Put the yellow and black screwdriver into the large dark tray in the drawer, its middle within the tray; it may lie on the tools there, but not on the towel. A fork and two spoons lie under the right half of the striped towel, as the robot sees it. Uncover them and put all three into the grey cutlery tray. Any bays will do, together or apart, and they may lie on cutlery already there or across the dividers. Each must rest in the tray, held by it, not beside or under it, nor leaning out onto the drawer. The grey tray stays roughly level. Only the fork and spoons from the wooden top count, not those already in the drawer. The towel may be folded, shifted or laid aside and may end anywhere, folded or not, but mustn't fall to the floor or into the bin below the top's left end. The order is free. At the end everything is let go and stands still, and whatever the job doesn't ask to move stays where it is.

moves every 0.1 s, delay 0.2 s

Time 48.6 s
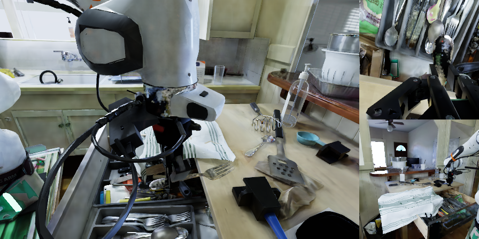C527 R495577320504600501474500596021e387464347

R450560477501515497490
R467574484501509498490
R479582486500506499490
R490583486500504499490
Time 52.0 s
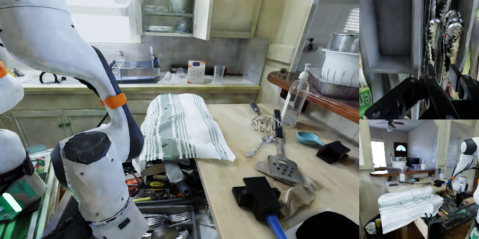C527 R473631310506600500493500600027e416473347

hold
R501488501
R503476502
R507451505
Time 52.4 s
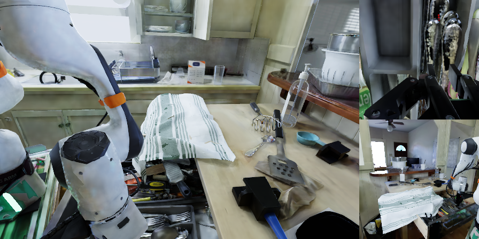C527 R473630310506600501493500600027e414472348

R510431509
R511415513
R511407516502501497500
R519407520502502497500
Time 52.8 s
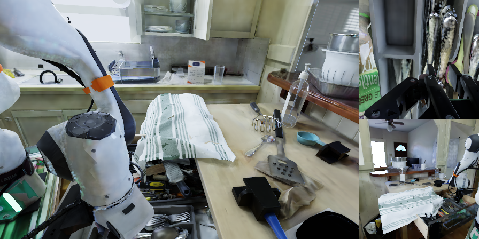C527 R476615311504600499492501600027e401468346

R527409522501502497500
R543422528500497497500
R556436534499491497500
R569458541498487497500
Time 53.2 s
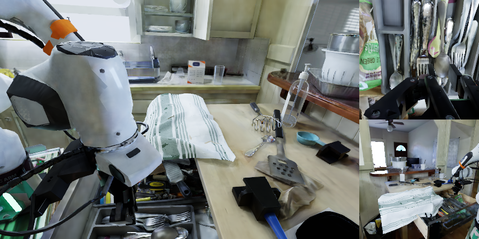C527 R482589318508600504491497600027e380464342

R577475546499485497500
R583490548499484497500
R587500547499483497500
R590505546498483498500
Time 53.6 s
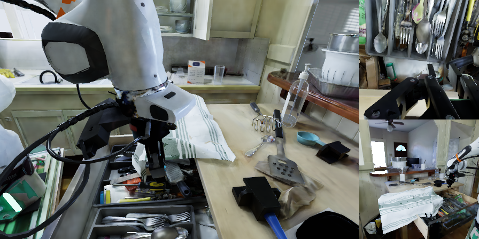C527 R499575333514599507477496597027e382464344

R593506547498483497500
R594507548498483497500
R594507549498483497500
R593508550499483497505
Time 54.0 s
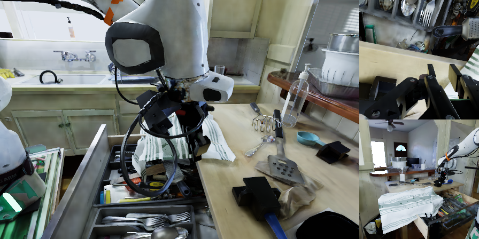C527 R521574348517598511462496592027e399466352

R594508551499483497505
R594511552500482496505
R594514552500482496500
R590522549501485497500
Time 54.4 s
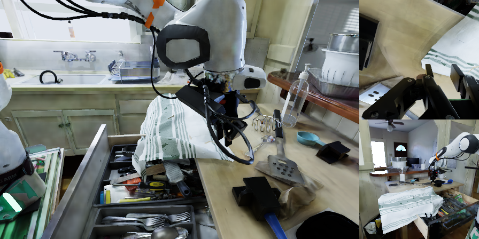C527 R543572363520597514447498585032e416474360

R586530546501488498500
R575539538500492499500
R565545532500495500500
R551543524501497500500
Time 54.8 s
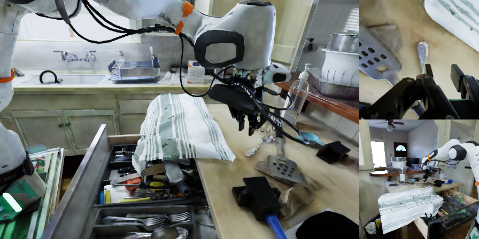C527 R564574377521596517437500578032e432486366

R540537518
R530528512
R522521509
R516517507
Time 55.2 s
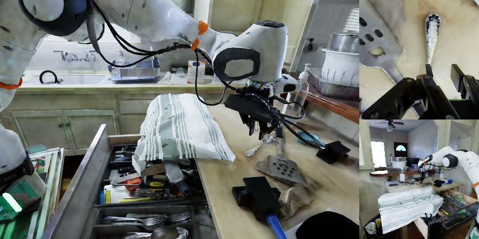C527 R574582382521596516435501576032e441497368

R512515506
R510515505
R508515505
R507516505
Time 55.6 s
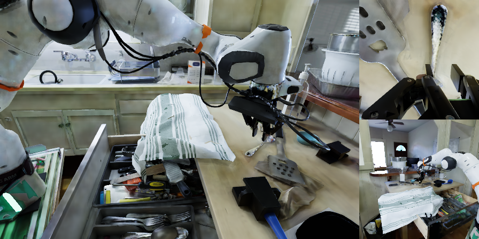C527 R576582383521596516434502575032e444500369

R507516505
R506515504
R505510502
R504505501
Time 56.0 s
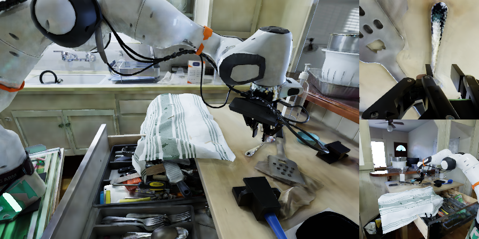C527 R577585384520596518435500576032e445502368

R502499501
R500497501
R498497501
R498498500
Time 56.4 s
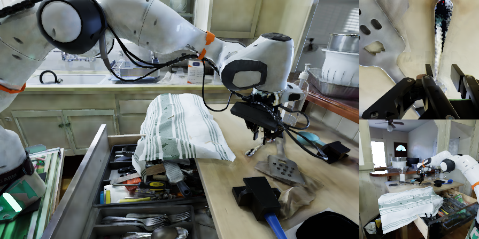C527 R579587384521596518435500576032e446504368

R497499500
R497499499
R497499499
R497499499
R497499499
R497499499
R497499499
R497499499
R497500499
R498500499
hold
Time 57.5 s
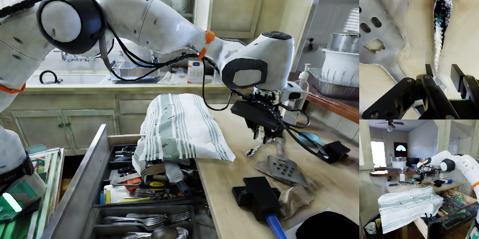C527 R578586384521596518435499576032e446504368

hold
hold
hold
hold
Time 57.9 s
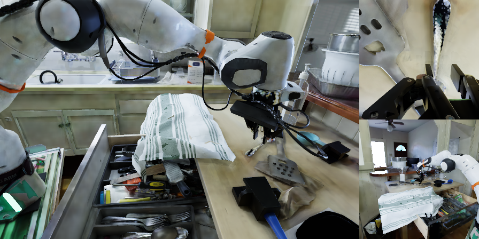C527 R578586384520596518435499576032e446504368

R501503501
R502506500
R503508500
R504510500
R505511500
R506512501
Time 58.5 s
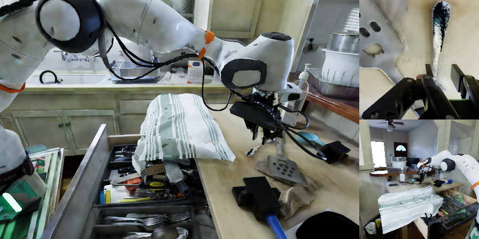C527 R577587384520596518435499576032e446504368

R507514501
R508515501
R509515501
R510515500
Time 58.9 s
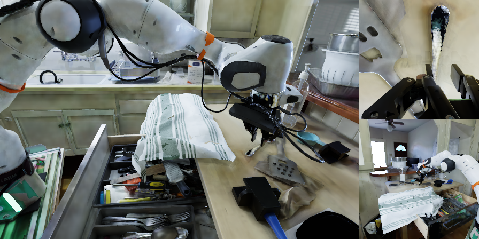C527 R576589384518597518436498576032e446504368

R511515500
R511514500
R511514501
R511515501
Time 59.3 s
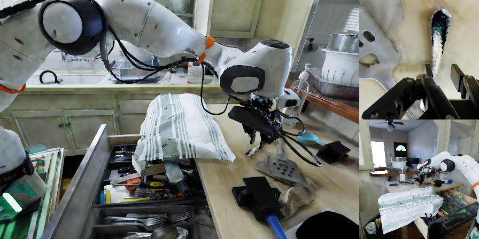C527 R576592384518597518436498577032e447505368

R510514501
R510514500500500497468
R500500500500500500468
R500500500500500500471
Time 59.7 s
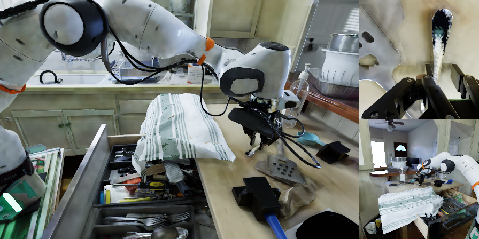C527 R577592384519597518436498577030e447505368

R499501500500500500481
R499501500500500500491
R497490499500500500491
R496479498500500500491
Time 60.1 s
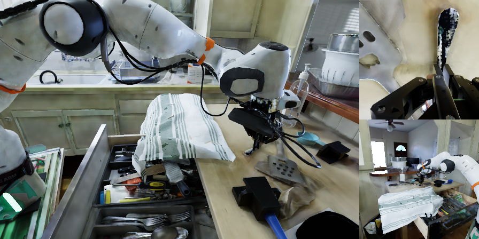C527 R577592384519597518436499577010e447505368

R489457494
R483438490
R463439478499504500491
R446447466498508501491
